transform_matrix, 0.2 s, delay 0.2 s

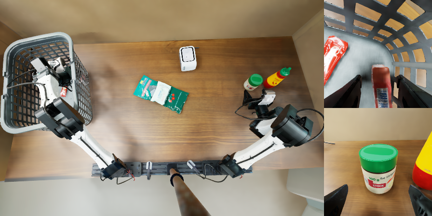R 386 -471 46, 98 3 -19, 3 -100 -2, 98. L 501 509 76, 58 -16 -80, 32 -86 40, 52. Camera 43 34 905, 29 1 -96, -2 -100 -2
right matrix: 0.191 0.026 0.981 0.386 -0.010 -1.000 0.028 -0.471 0.982 -0.015 -0.191 0.046; gripper: 0.098
left matrix: 0.750 0.318 0.580 0.501 0.486 -0.859 -0.158 0.509 0.448 0.401 -0.799 0.076; gripper: 0.052

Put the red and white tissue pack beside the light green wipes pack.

right matrix: 0.192 0.027 0.981 0.386 -0.010 -1.000 0.029 -0.470 0.981 -0.016 -0.192 0.046
left matrix: 0.760 0.326 0.562 0.496 0.492 -0.854 -0.169 0.505 0.425 0.405 -0.809 0.063; gripper: 0.050
